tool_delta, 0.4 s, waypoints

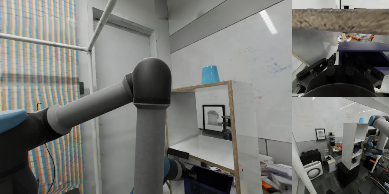R 184 373 599, 57 51 64, 75 0 -67, 32. Camera 254, 0 -3 100, 100 7 0

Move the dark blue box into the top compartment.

R496499502500499500500
